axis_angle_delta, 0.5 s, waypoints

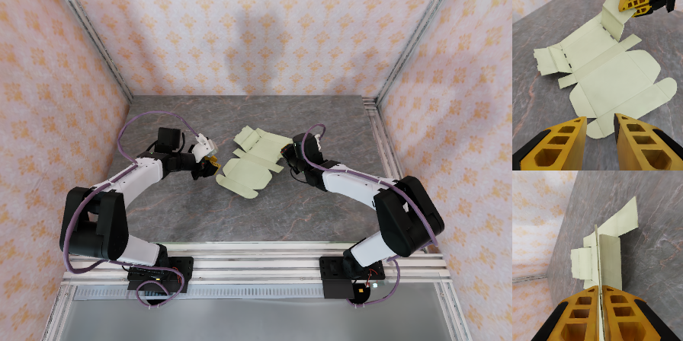R 383 -111 116, 74 28 -61, -41 -53 -74, 1. L 326 140 126, 32 -74 -60, -90 -43 5, 26. Camera -111 2 851, 49 0 -87, 0 -100 0

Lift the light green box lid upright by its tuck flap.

right position: 0.1 -0.1 0.1; rotation: -0.02 -0.61 -0.79 0.2; gripper: 0.0
left position: -5.1 -1.4 -1.4; rotation: 0.39 -0.85 -0.36 41.4; gripper: 2.7
